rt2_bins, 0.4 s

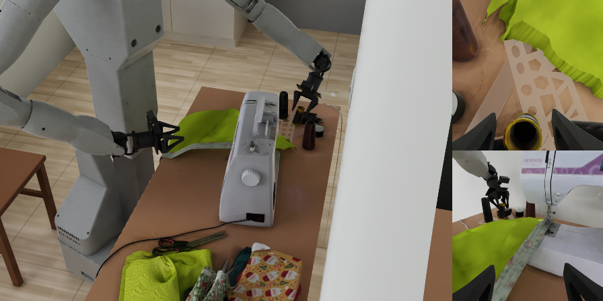R 279 -40 173, 60 80 -3, 80 -60 0, 61. L 494 451 71, -3 -71 -70, -98 -11 16, 51. Base. Camera 1281 -1221 1347, -44 64 -63, 83 56 0

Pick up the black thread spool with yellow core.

0 128 128 128 128 128 128 80 130 132 131 129 127 129 109 128 128 128
